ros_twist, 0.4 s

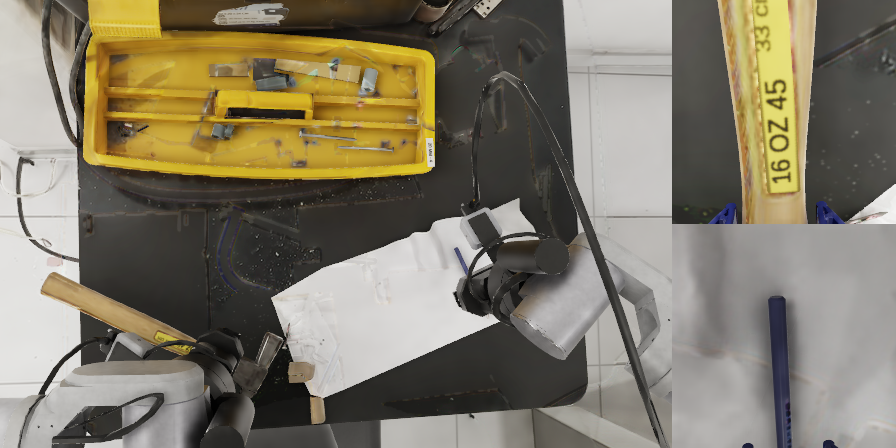R 267 -306 30, 5 2 -100, 42 -91 1, 29. L 164 72 81, 6 -3 -100, 90 -42 7, 34. Camera 302 4 847, 6 -11 -99, 0 -99 11

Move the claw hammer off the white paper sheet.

right_twist: {linear: {x: -0.001, y: 0.000, z: -0.015}, angular: {x: 0.00, y: 0.00, z: 0.00}}
right_gripper: {position: 0.030}
left_twist: {linear: {x: 0.008, y: 0.121, z: -0.048}, angular: {x: 0.01, y: 0.02, z: 0.86}}
left_gripper: {position: 0.000}
